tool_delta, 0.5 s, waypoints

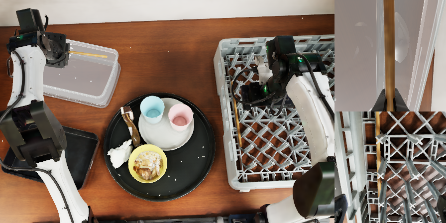R 264 739 308, -2 100 8, 100 1 6, 89. L -336 790 519, 11 86 50, 14 -51 85, 7. Camera 902, 0 93 36, 100 0 0

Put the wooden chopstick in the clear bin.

R501500501500500501501 L506455578504502499493
